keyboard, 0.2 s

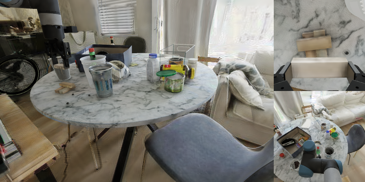R -343 149 576, -5 100 -9, 87 0 -50, 71. Camera 273, -2 46 89, 100 5 0

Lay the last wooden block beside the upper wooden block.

> a3 f7 s3 q1 x40
